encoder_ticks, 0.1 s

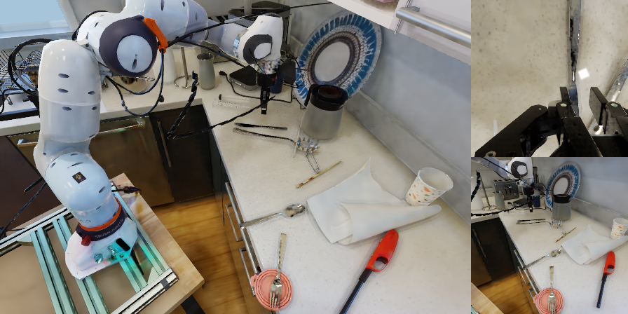R joints 6 24 -8 -92 3 117 -132, 678 -14 87, 1 -3 -100, -78 -63 1, 27. Camera 38 -571 658, 46 53 -71, 75 -66 0
2121,2324,1951,1000,2077,3383,543,27

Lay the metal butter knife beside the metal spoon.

2101,2356,1958,1048,2098,3355,505,28
